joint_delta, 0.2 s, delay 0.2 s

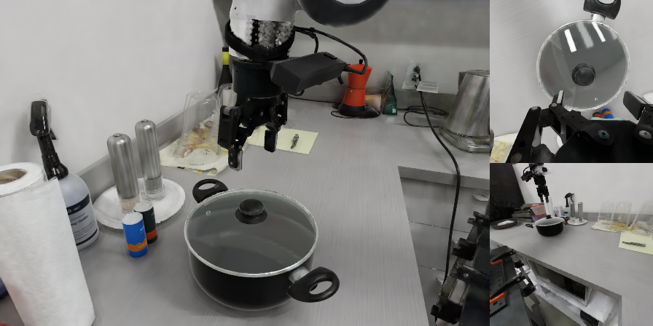R joints 17 16 12 -114 -6 131 33, 532 287 246, 1 1 -100, 1 100 1, 88. Camera 254 655 485, 55 -69 -47, -77 -63 1

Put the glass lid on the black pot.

R493498504505504485488499
